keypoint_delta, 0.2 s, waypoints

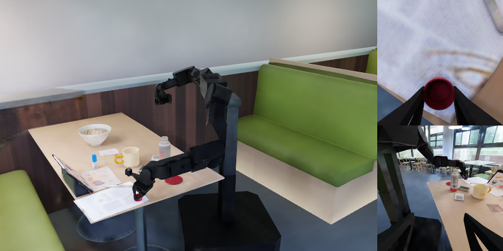R -159 651 2247, 28 2 -96, -96 0 -28, 70. L -234 858 1388, -39 91 15, 36 1 93, 39. Base. Camera 879, 0 34 94, 100 0 0

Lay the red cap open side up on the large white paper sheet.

R500500500504500501496500498 L498500500496500491504500512 B500500500
